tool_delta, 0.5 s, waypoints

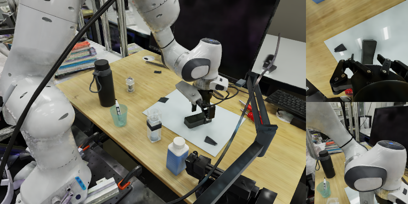R 206 599 676, 1 100 -3, -41 3 91, 87. Camera 645, 0 60 80, 100 0 0

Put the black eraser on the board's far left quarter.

R499512492496500501499
